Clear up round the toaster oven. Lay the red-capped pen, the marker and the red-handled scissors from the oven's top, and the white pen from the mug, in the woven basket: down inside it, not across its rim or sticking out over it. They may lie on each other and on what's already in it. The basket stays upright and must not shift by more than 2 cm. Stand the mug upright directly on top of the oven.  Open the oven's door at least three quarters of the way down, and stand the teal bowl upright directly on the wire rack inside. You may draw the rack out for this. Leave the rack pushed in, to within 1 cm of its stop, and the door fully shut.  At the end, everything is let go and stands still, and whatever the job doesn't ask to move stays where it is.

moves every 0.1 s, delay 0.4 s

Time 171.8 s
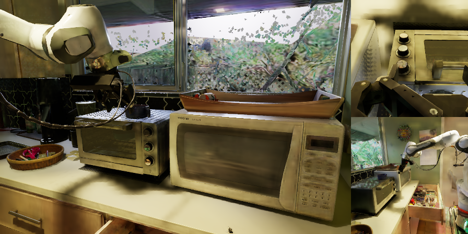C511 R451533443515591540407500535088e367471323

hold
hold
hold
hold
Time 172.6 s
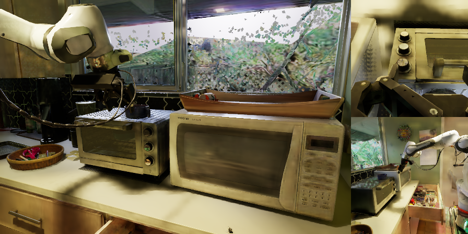C511 R452533444515590540407500535088e368471323

hold
hold
hold
hold
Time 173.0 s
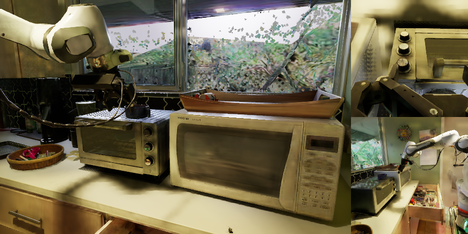C511 R452533444516590540407500535088e368471323

done
